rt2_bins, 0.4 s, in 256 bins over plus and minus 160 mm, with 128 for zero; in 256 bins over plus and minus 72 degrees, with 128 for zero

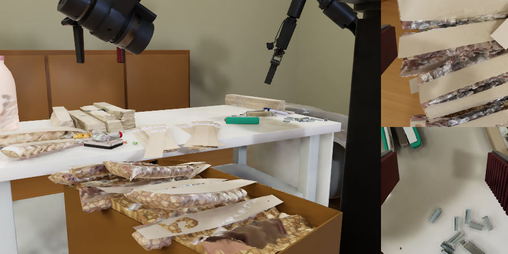R 474 -262 153, 27 16 -95, 55 -83 2, 64. L 371 473 234, 1 1 -100, -1 -100 -1, 86. Camera -352 856 257, 73 -65 -20, -66 -75 0

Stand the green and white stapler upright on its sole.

0 134 158 114 128 120 142 79 128 128 128 128 128 128 0
